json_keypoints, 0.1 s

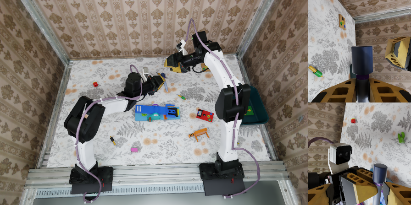R 455 -82 240, 11 84 -52, 24 -53 -81, 56. L 419 -50 175, 51 -83 -21, -2 -26 97, 12. Camera -138 -9 939, 49 1 -87, -3 -100 -2
{"right": {"points": [441.8, -183.1, 302.5, 446.3, -61.5, 270.3, 464.2, -102.1, 208.8]}, "left": {"points": [358.1, 50.4, 200.9, 418.9, -53.8, 190.9, 419.7, -45.4, 159.9]}}

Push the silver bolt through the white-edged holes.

{"right": {"points": [441.7, -182.9, 302.7, 446.3, -61.3, 270.4, 464.2, -102.2, 208.7]}, "left": {"points": [350.3, 53.1, 222.2, 413.1, -49.5, 218.3, 415.4, -45.4, 198.8]}}
